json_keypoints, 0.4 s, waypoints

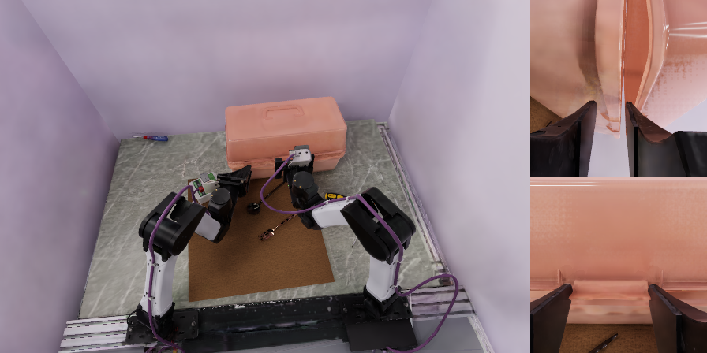R 459 -108 161, 100 5 -1, 5 -100 0, 68. L 457 40 112, 97 -25 -5, 5 -1 100, 26. Camera -117 5 946, 55 -3 -84, -8 -100 -2
{"right": {"points": [339.2, -114.1, 162.1, 456.8, -63.9, 161.2, 461.4, -151.6, 161.4]}, "left": {"points": [340.7, 70.2, 118.3, 457.8, 39.4, 135.1, 455.4, 39.8, 88.8]}}

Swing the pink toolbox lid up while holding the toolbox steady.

{"right": {"points": [339.2, -114.1, 162.1, 457.2, -73.0, 161.2, 460.9, -142.5, 161.4]}, "left": {"points": [345.7, 79.4, 118.3, 463.6, 51.8, 134.9, 461.1, 52.2, 89.0]}}
